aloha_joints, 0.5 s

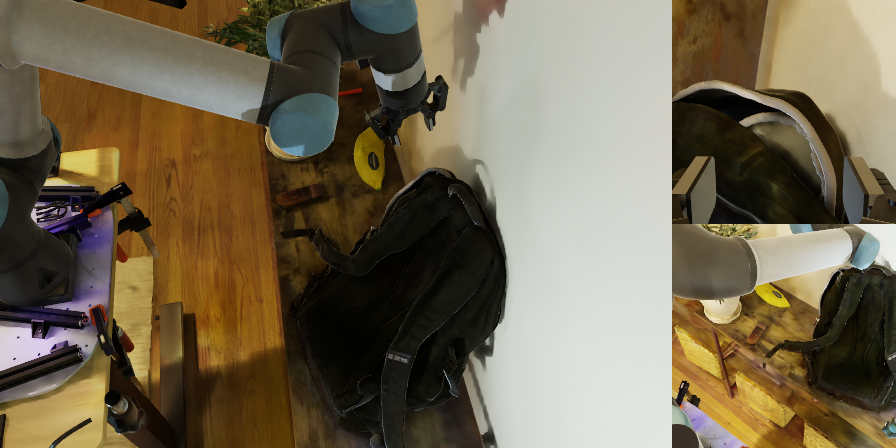R joints -194 -66 85 -123 -79 -110, 723 5 707, 29 13 -95, 95 12 30, 52. Camera 469 -583 1333, 11 56 -82, 98 -20 0
[-3.388, -1.161, 1.484, -2.151, -1.378, -1.928, 0.61]

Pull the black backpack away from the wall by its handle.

[-3.580, -1.098, 1.316, -2.085, -1.338, -2.224, 0.61]
